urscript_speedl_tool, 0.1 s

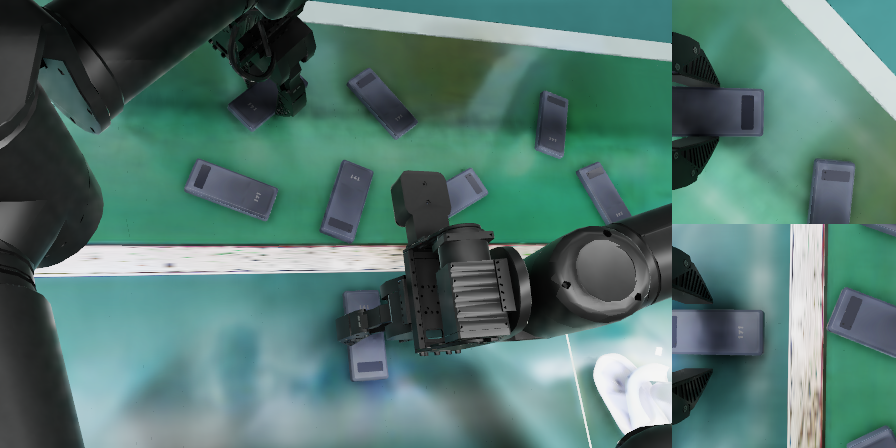R 235 668 112, -1 100 -2, 99 1 10, 62. L 91 668 428, 13 98 16, 75 1 -66, 47. Camera 702, 25 91 34, 96 -27 0

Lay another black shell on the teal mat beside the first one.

speedl(in_tool([0.097, 0.250, -0.046, 0.02, 0.00, -0.25]), a=5) # right
rq_move(90) # right
speedl(in_tool([-0.106, 0.176, -0.069, 0.02, 0.04, -0.50]), a=5) # left
rq_move(175) # left
